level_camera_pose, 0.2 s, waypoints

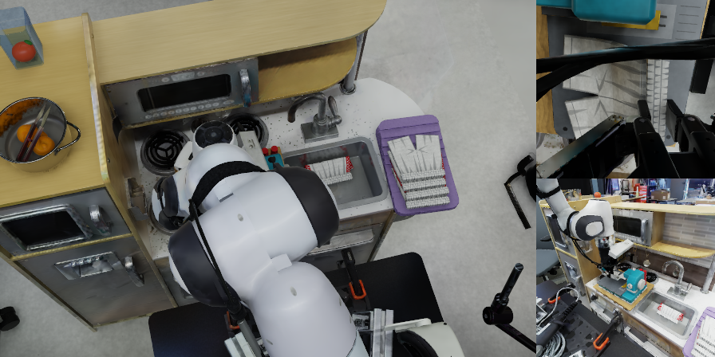R -104 1335 559, -2 100 4, 33 4 -94, 17. Camera 1462, 0 91 42, 100 0 0
R474834390498600504533504406017

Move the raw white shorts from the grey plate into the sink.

R473807387499600507533507406000
